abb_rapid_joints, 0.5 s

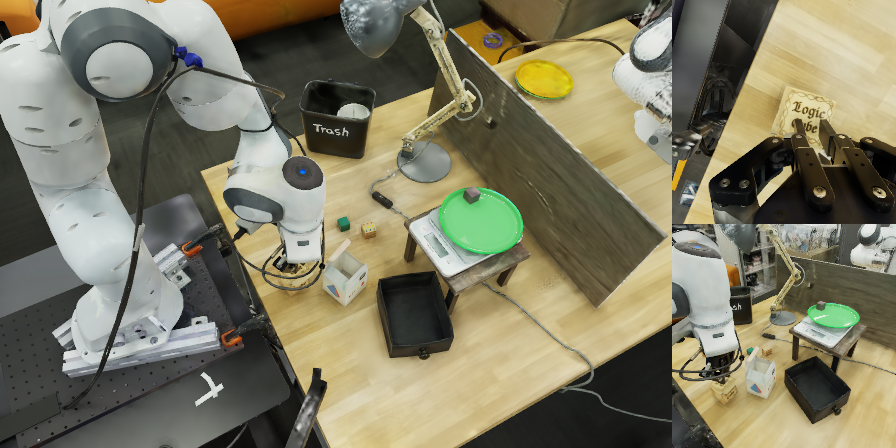R joints 6 9 -10 -163 35 167 27, 321 -44 86, -5 11 -99, 92 40 0, 21. Camera 110 -613 1103, 27 50 -82, 88 -48 0
MoveAbsJ [5.9,9.5,-9.7,-163.0,34.7,166.9,27.4], vmax, fine, tool0;
g_MoveTo 21.2;

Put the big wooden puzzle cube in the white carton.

MoveAbsJ [17.5,3.5,-6.3,-161.3,18.0,162.8,53.3], vmax, fine, tool0;
g_MoveTo 83.8;
